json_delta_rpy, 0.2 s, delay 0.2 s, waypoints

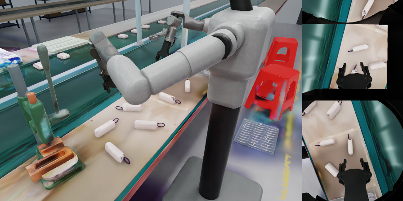R 458 -172 150, 12 42 -90, 96 -27 0, 59. L 465 241 144, 11 -33 -94, -94 -34 0, 59. Camera -182 887 640, 48 -71 -52, -83 -55 -2

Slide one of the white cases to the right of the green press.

{"right": {"position": {"x": -10.5, "y": 5.0, "z": -8.0}, "rotation": {"roll": -4.7, "pitch": 1.1, "yaw": 6.4}, "grip": 0.73}, "left": {"position": {"x": -9.4, "y": 3.4, "z": -4.0}, "rotation": {"roll": 4.9, "pitch": 1.7, "yaw": -5.5}, "grip": 0.73}}
